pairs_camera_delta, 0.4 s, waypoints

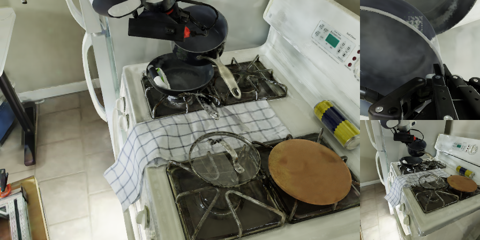R -26 -266 863, 14 15 98, -97 -17 16, 6. Camera 603, 0 -73 -69

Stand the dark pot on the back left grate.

position x=+6 y=-15 z=-8 rotation rx=+0.3 ry=+0.9 rz=-0.2 grip=-6
